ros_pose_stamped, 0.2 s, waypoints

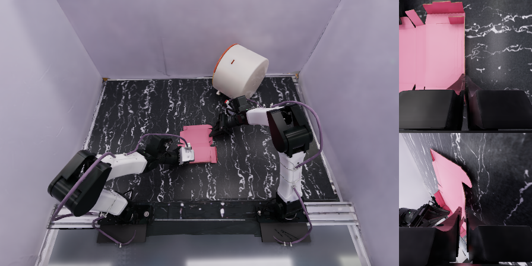R 361 -47 22, 9 79 -61, -1 -61 -79, 8. L 210 71 29, 12 -81 -58, -99 -5 -13, 1. Camera -127 16 856, 51 0 -86, -1 -100 0
right_pose: {position: {x: 0.3613, y: -0.0467, z: 0.0222}, orientation: {x: -0.897, y: 0.025, z: -0.038, w: 0.440}}
right_gripper: {position: 0.0084}
left_pose: {position: {x: 0.2100, y: 0.0709, z: 0.0290}, orientation: {x: 0.622, y: -0.633, z: 0.372, w: 0.272}}
left_gripper: {position: 0.0012}

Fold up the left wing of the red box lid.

right_pose: {position: {x: 0.3649, y: -0.0467, z: 0.0221}, orientation: {x: -0.898, y: 0.030, z: -0.043, w: 0.436}}
right_gripper: {position: 0.0075}
left_pose: {position: {x: 0.2102, y: 0.0708, z: 0.0291}, orientation: {x: 0.622, y: -0.632, z: 0.373, w: 0.272}}
left_gripper: {position: 0.0000}
